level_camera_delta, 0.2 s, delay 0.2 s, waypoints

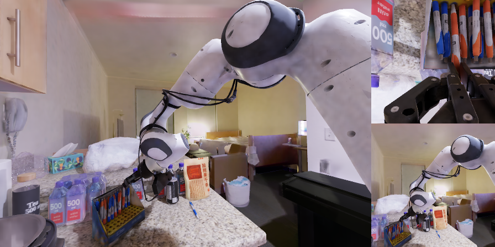R -268 258 621, -77 58 27, -32 2 -95, 12. Camera 417, 0 -1 100, 100 2 0

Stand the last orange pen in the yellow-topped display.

R500505500500500501489
